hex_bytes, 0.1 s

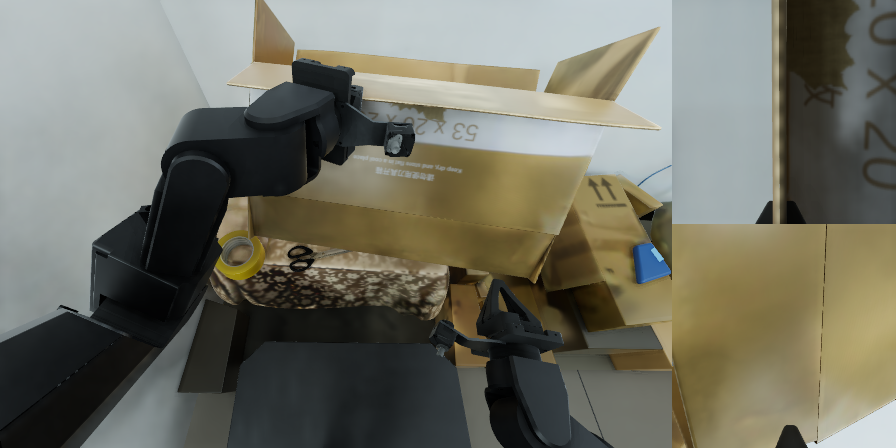R 242 404 118, 17 15 97, 7 -99 14, 0. L 22 223 322, 47 25 85, -5 96 -26, 4. Base. Camera 653, -1 87 49, 100 1 0

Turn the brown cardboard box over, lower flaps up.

7F07ED7F08048077F4FFF8067E580280F7FD807FFF800800800
